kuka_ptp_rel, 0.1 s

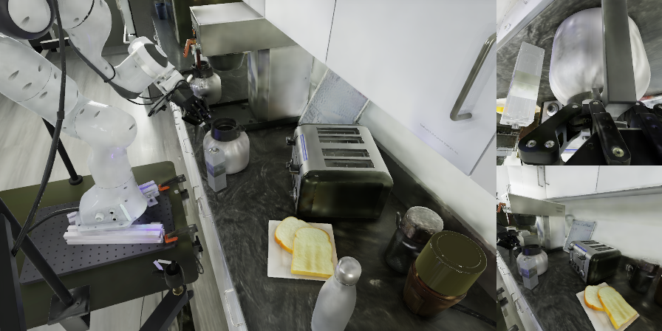R joints 47 -32 -6 -169 -61 127 122, 329 116 142, 53 -41 -74, 62 79 0, 24. Camera 178 -796 737, 23 72 -65, 95 -31 0

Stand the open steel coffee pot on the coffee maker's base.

PTP_REL {A1 0.35, A2 -1.04, A3 -0.11, A4 0.21, A5 0.76, A6 -0.91, A7 -1.05}
GRIP(0.1)
